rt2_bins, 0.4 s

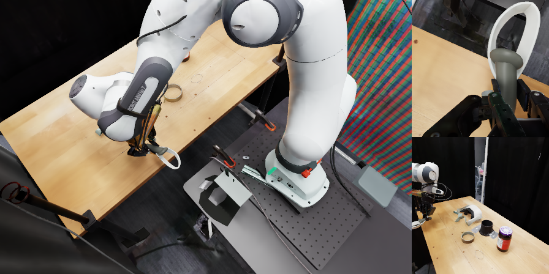R 327 328 85, -28 -25 -93, -49 87 -8, 26. Camera -88 427 913, 36 -29 -89, -64 -77 -1

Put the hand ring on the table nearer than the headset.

0 164 133 128 129 126 130 254
